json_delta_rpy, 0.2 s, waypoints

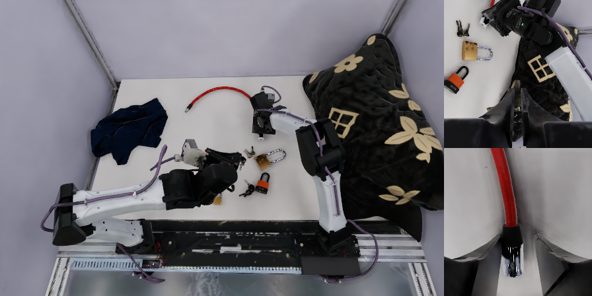R 467 -119 19, 54 -5 -84, -9 -100 0, 41. L 207 -1 269, 88 -25 -40, 28 -40 87, 8. Camera -163 2 965, 50 5 -87, 2 -100 -4

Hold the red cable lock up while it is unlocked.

{"right": {"position": {"x": -1.9, "y": -4.9, "z": 15.8}, "rotation": {"roll": -0.4, "pitch": -1.0, "yaw": -0.4}, "grip": 0.48}, "left": {"position": {"x": 6.2, "y": -34.4, "z": -9.0}, "rotation": {"roll": -1.8, "pitch": 1.3, "yaw": -17.4}, "grip": 0.00}}
